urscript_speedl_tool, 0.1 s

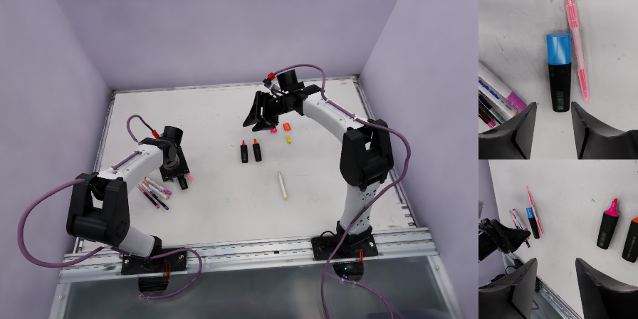R 26 724 539, -74 64 20, 67 73 12, 45. L -238 838 399, -13 95 29, 93 2 37, 39. Camera 889, -2 87 48, 100 2 0

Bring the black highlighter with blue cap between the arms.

speedl(in_tool([0.000, 0.000, 0.000, 0.00, 0.00, 0.00]), a=5) # right
rq_move(123) # right
speedl(in_tool([-0.037, 0.016, 0.040, 0.04, -0.01, -0.09]), a=5) # left
rq_move(144) # left
